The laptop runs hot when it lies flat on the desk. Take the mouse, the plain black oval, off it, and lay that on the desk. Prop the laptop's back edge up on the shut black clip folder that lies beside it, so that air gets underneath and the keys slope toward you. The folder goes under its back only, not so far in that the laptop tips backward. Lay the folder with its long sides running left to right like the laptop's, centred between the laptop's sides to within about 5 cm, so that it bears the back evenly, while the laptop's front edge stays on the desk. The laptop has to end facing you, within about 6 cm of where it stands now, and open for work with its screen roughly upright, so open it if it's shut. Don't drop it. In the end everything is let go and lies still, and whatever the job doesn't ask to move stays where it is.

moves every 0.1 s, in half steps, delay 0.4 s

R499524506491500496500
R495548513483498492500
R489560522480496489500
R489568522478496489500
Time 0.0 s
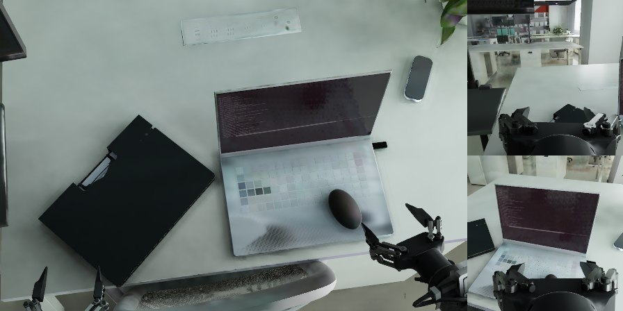C568 R570753328468558575592499540090e643671205 L433750303498525597600502502089e439731142

R487550520483494492500
R490552518482494490500
R492564519478496489500
R489552520484496490500
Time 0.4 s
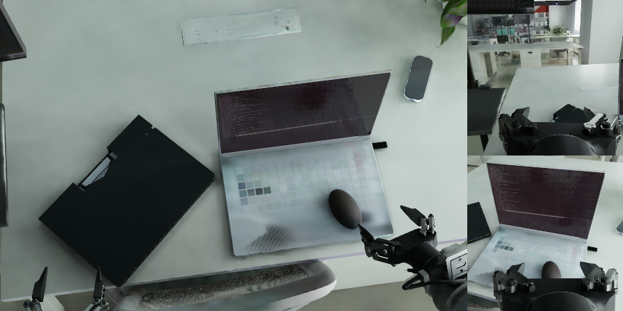C568 R569764330471569567591499540090e643670216 L433750303498525597600502502089e439731142

R490548518484496490500
R491554512481496492500
R493548515486496491500
R496536509489496494500
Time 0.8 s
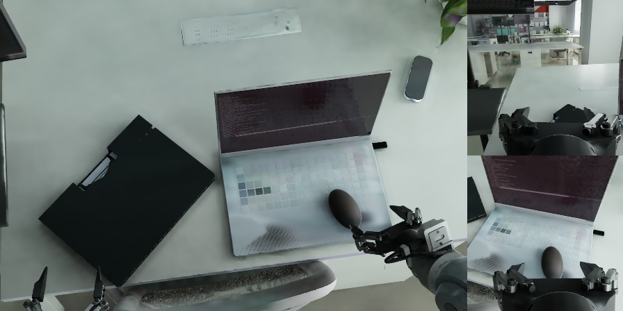C568 R568776334474580555591500542090e641667236 L433750303498525597600502502089e439731142

R497530505489496494500
R499528506491498496500
R494522507493498496500
R497518503495498497500
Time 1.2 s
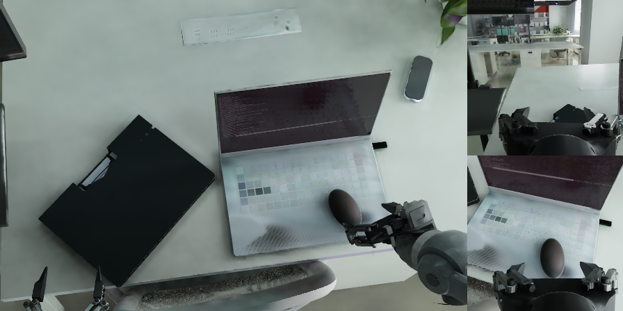C568 R567784336477585547590500544090e638665248 L433750303498525597600502502089e439731142

R497516503495498497500
R497516503495500497500
R497514505497500497500
R497512503497498497500
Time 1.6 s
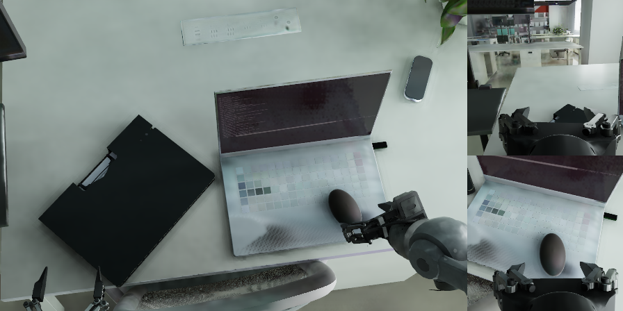C568 R567788337479588542589500545090e635665255 L433750303498525597600502502089e439731142

R500508502
hold
hold
hold
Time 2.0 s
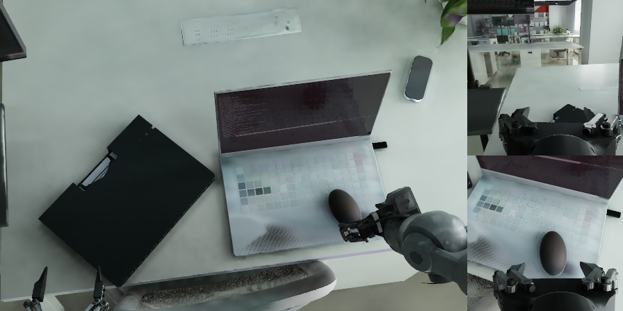C568 R567791338481590539589499545090e633665259 L433750303498525597600502502089e439731142

R493522515
R489542530498500502500
R487554532
R486556534
R487554524
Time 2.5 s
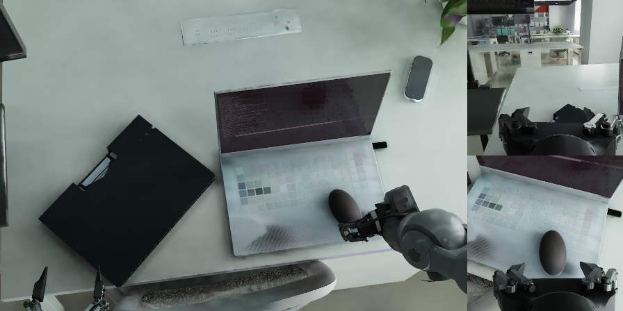C568 R566794340480590539589500545090e630666263 L433750303498525597600502502089e439731142

R488548518
R492530508
R496512501
hold
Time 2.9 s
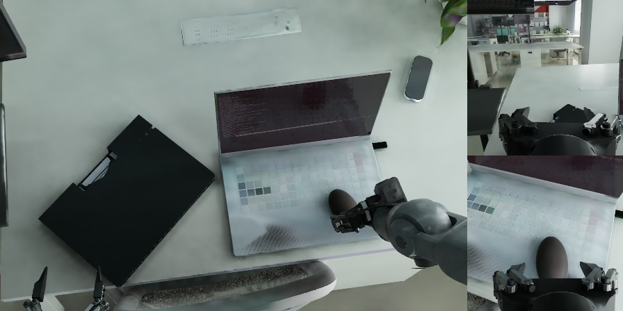C568 R564804346480590538589501545090e624668271 L433750303498525597600502502089e439731142

R500500502500500500460
R500500502500500500460
R500498502502500500460
R500500500500500500460
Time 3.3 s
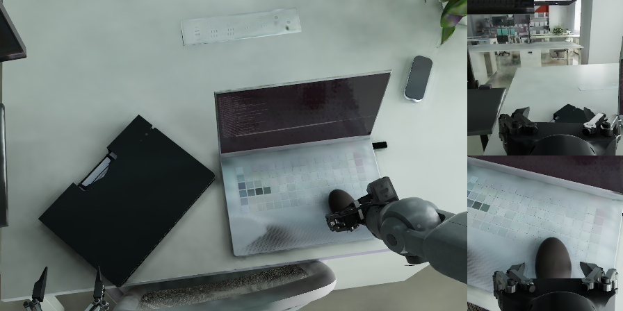C568 R563807347480591538589500545085e622670274 L433750303498525597600502502089e439731142

R500500498500500500460
R500500500500502500460
R500500500500500500460
R505484503
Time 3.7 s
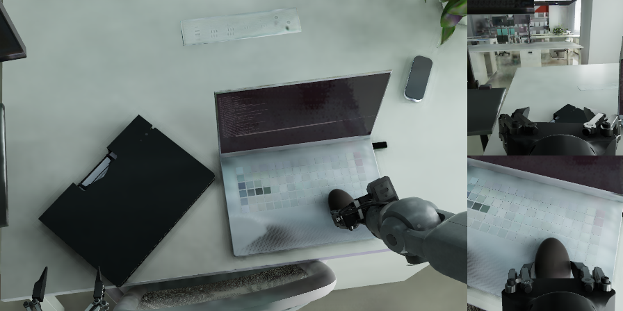C568 R563807347480590538589500546059e622670274 L433750303498525597600502502089e439731142

R509468504
R514454509
R514450509
R510466508
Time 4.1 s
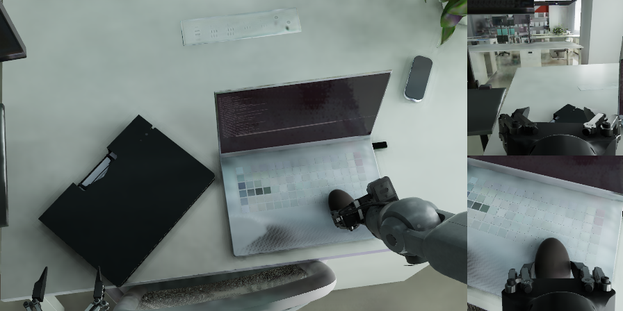C568 R563806347480591537589500546059e623669273 L433750303498525597600502502089e439731142

R503486505
hold
hold
hold
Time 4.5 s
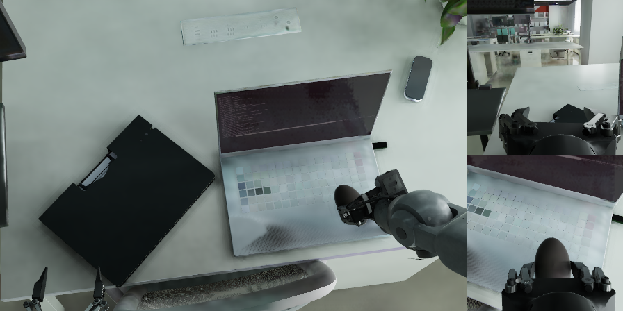C568 R566799348480591538589500546059e625667270 L433750303498525597600502502089e439731142

hold
R528498510500498500490
R557496521502494500490
R553498520
R556500516500496498490
R557498519500490500490
R582498528500494498490
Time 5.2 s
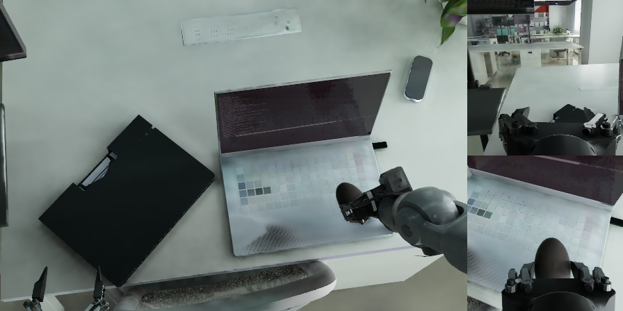C568 R569798349478590537587501549059e626666268 L433750303498525597600502502089e439731142

R580498528500494500490
R578498529500494498490
R580498528500494498490
R550498517
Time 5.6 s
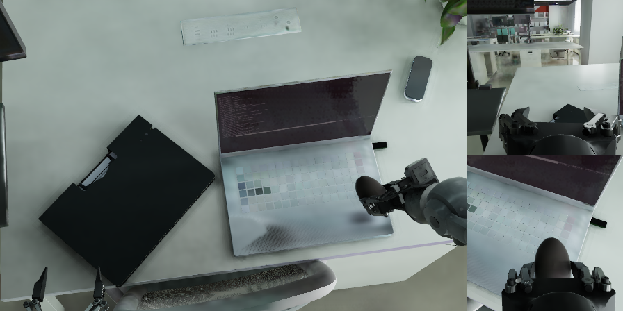C568 R582798353476590536584501554059e628665266 L433750303498525597600502502089e439731142

R551500519502496498490
R557500521502492500490
R579504523500492498490
R548504513
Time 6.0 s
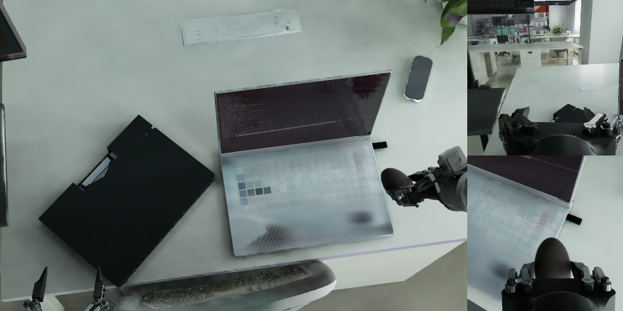C568 R594797357475590535582501557059e629665265 L433750303498525597600502502089e439731142

R535520510
R527532508498496500490
R533536507
R521524505498498498490
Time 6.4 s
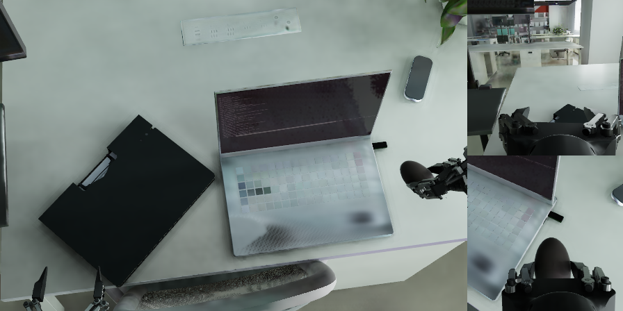C568 R605797361473590535579500561059e627667267 L433750303498525597600502502089e439731142

R506524499
R500524502
R498524500
R498520500
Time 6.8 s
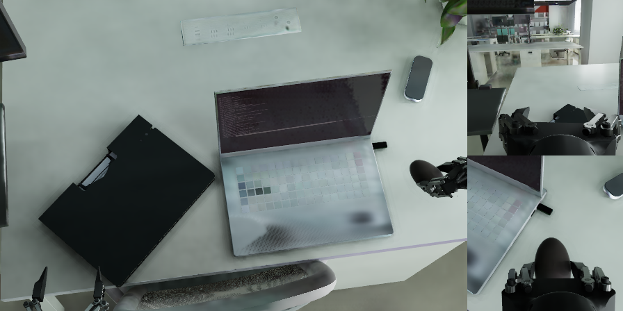C568 R610803363473590533578500563059e625670271 L433750303498525597600502502089e439731142

R498514500
R498512500
R498514502
R498516502
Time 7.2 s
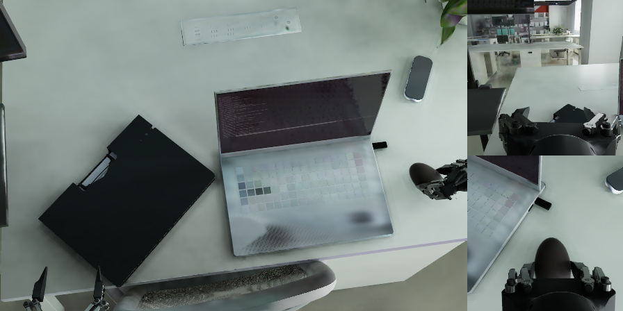C568 R610807363473590533578500563059e623672272 L433750303498525597600502502089e439731142

R498514500
R498506500
hold
R498500502502500500524
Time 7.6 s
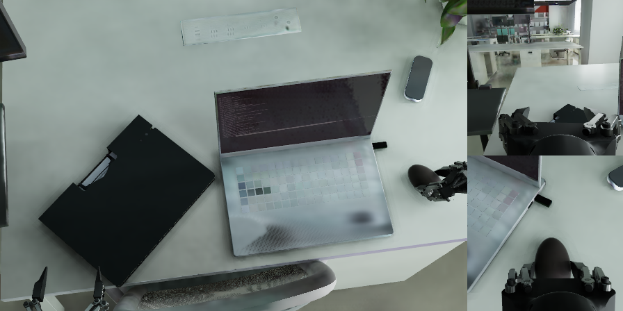C568 R610809363473590533578500563059e622673273 L433750303498525597600502502089e439731142

R498500502502500500524
R500500502500500500520
R502502500500500500507
hold
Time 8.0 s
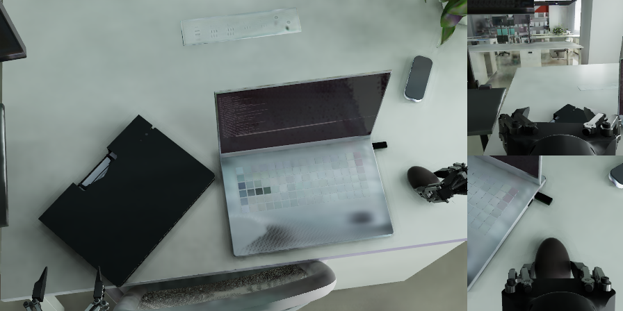C568 R610810363473590533577500563060e622674274 L433750303498525597600502502089e439731142

hold
hold
hold
hold
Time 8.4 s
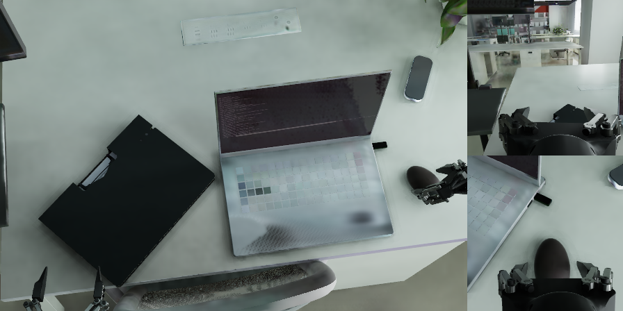C568 R610810363473590534578500563081e622673273 L433750303498525597600502502089e437731143

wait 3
R506476491 L488518510497506516492
R514452483 L475538519494514529492
R513430487500498498500 L473542521494514529486
R504424491500494498500 L473538519496512528490
R493424496502492500500 L480532516497510524494
R478434505502488498493 L482532515495510521490
R462442514502482498493 L484530515495512521491
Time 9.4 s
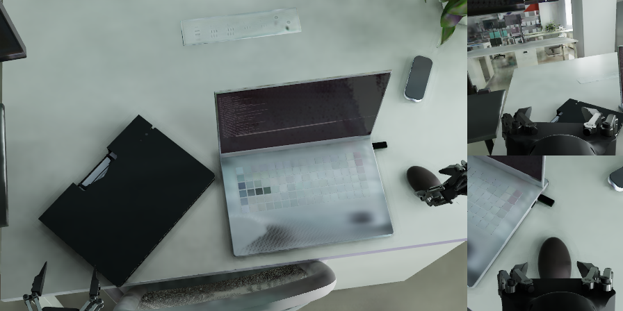C568 R611803359473591532577500564081e626669269 L430756306500528596598518494080e430731146

R449442519502480498495 L480530516495510523494
R468462514500488498500 L487520512497506514500
R466462513500488498493 L490520510497506514491
R461458512499482496493 L485526513496510520491
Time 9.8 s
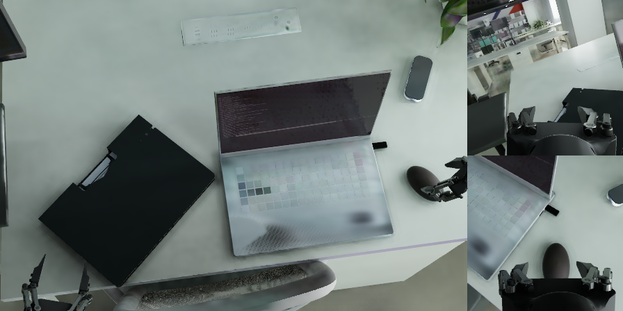C568 R606790360471591530570499572076e629663265 L426762309503531595593534486067e422731150

R446446521501478496495 L480532516495512521494
R466464517503486497500 L485520511497506514500
R466464513501488496494 L488522510497506514491
R461458512499482496494 L485526513496510520491
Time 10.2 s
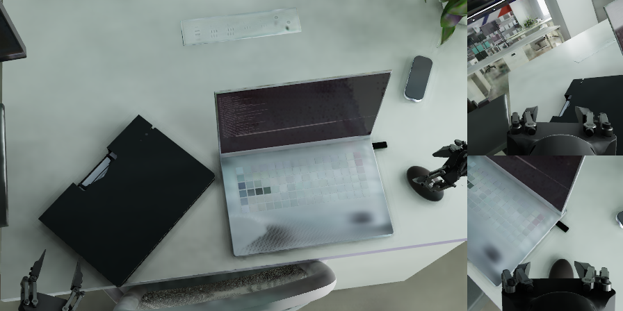C568 R598780363469592526560498580069e628659266 L422767312505534594586547479058e415731154

R446444523503478497500 L478532516495510523494
R468464517503488497500 L488520510497506516500
R466464513501488496494 L490520510497506514492
R459456511499482496494 L485526513496510520492
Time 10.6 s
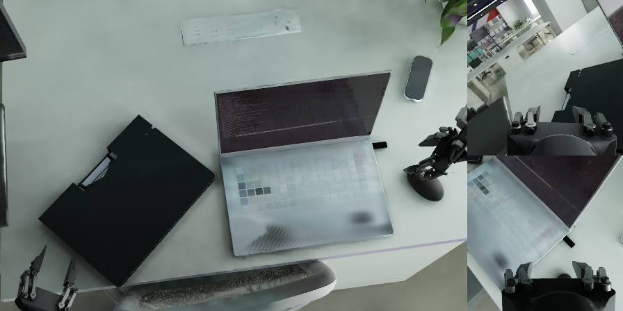C568 R589772365469592522550496587064e625655269 L419772314506537593578557473050e409730158

R446444521501478496500 L478530516495510523494
R468462517503486497500 L486520509497506514500
R469464518503486497494 L490520510497506514491
R460456516501482496494 L485528513496510520491
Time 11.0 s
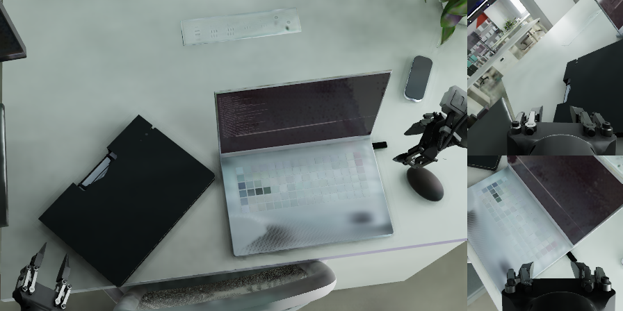C568 R583766367469593519542496591059e622652272 L417776316506540592570564468043e405729161

R450444522501480496500 L480530516495512521494
R466462517501488496500 L484520509497506514500
R467466519503486497494 L486520509497506516491
R459460520501482496494 L483528513495510521492
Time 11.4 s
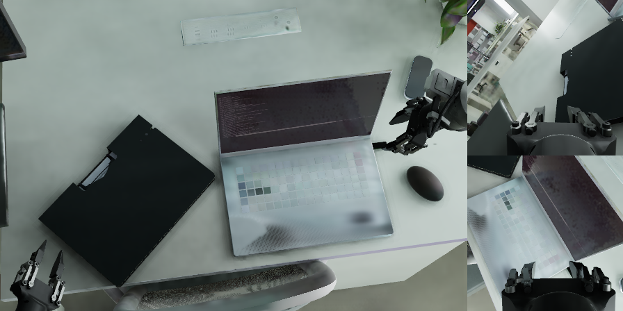C568 R575758369469594515530495595054e618648276 L414780319506542590559572463034e401728165

R449448528501480494500 L478530518495510523494
R446456539501478494500 L478534518495510523490
R445466547501478494500 L478534516494512525491
R452478543501480494500 L477532513495510523494
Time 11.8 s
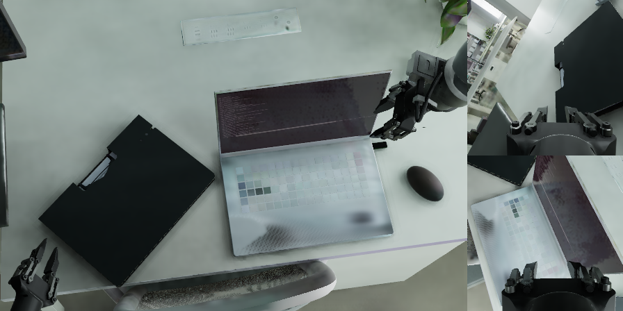C568 R567751372469594511519494598048e611645281 L411785321506546589546578457026e397727170

R455490545501482496500 L478530516495510521491
R463498549501486496500 L481532514495510521492
R466504544501488496500 L479528514496508520495
R473504531501490496500 L486520509497506514500
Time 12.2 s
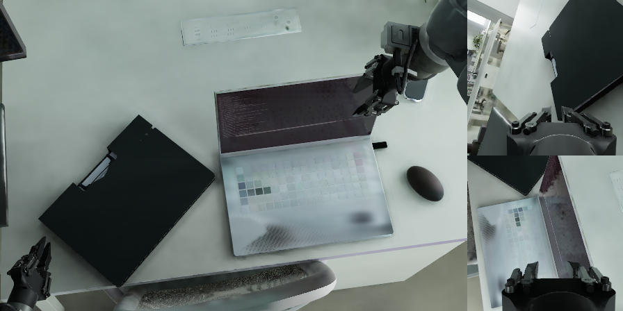C568 R555743381471595507501493600047e598644290 L406792325504550587527583451016e394727177

R480504526500494498500 L488516508497506512491
R485504523500494498500 L488516508497506512492
R487504522 L488514508497504512500
R486504517500496498500 L489512506498504510500
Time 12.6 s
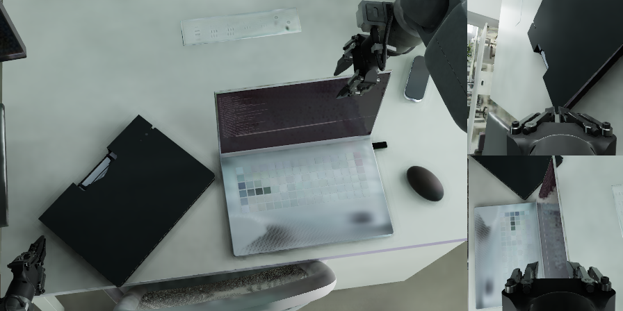C568 R550743388472596505493493600047e587647296 L403796327503552585515584448009e392727181

R489502514 L491510504498504508500
R491502512500496500500 L491510504498504508500
R491502512 L493510505498504508500
R491504514500498498500 L491510504498502508500
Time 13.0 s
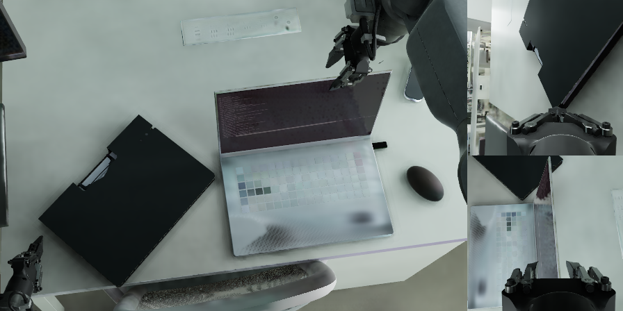C568 R547743392473596504490493599047e580652299 L402799328502553585506584447000e392727183

R492504508 L493506503
R495502505 L496504501
hold
hold
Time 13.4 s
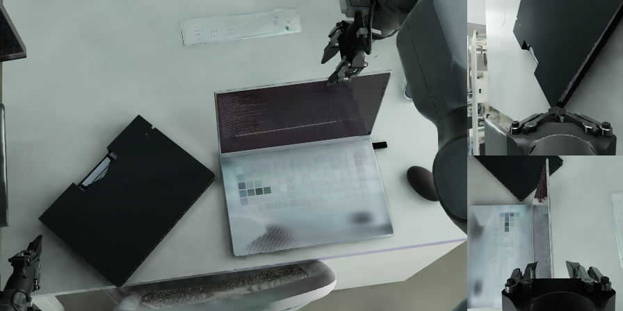C568 R545743394473596503487493599047e574655301 L400801329501554584500584446000e391727185

hold
hold
R500518498500498500490
R501534494500498500490
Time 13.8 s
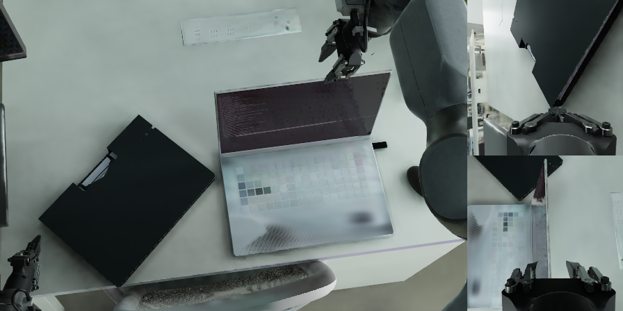C568 R545743395473596503487493599047e573657302 L400801329500554584500584446000e391727185

R502548492500500500486
R504550491498500500490
R508542481498500498486
R508532475500500498490
R511512461500498500488
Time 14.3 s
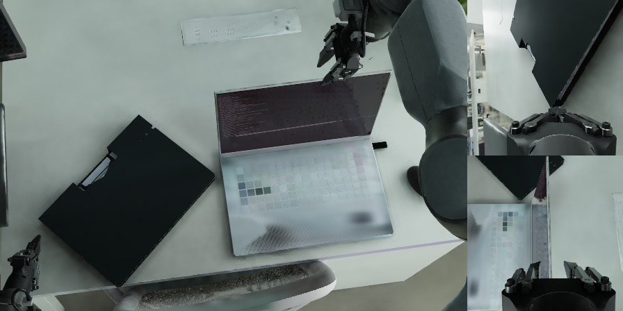C568 R544749394473596504486492599036e574658301 L400802329500554584500584446000e391727185

R515498452498500500492
R516498444498500500488
R516498446498498500491
R514500466498500500484e526472485
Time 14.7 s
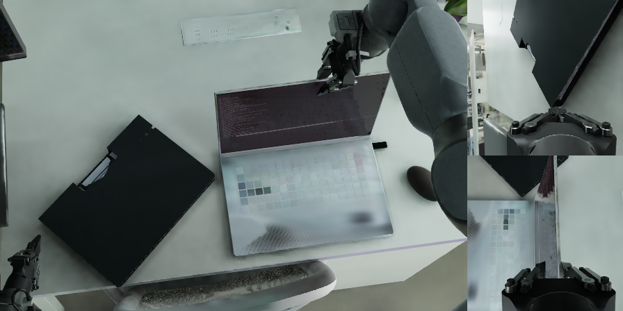C568 R544755390473596504486492599022e580656300 L400802329500554584500584446000e391727185

R510500490498500498488
R509500498500500498495
R508500502
R508498502
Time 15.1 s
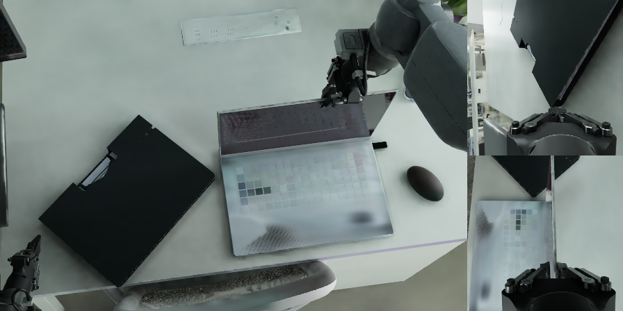C568 R546754381472596503486493599005e588649296 L400802329500554584500584446000e391727185

R508498502
R508484500
R506468499
R507450497
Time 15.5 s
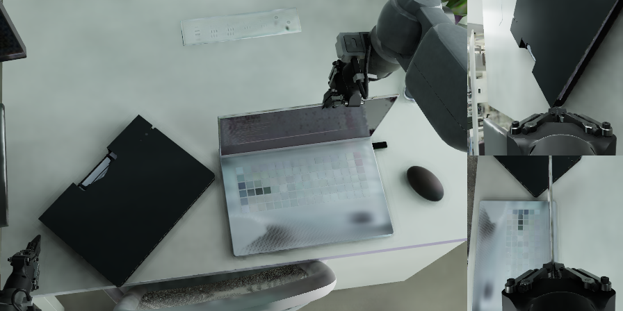C568 R546755380473596503485493599004e589647295 L400802329500554584500584446000e391727185

R498434500
R492430500
R492432498
R492452500
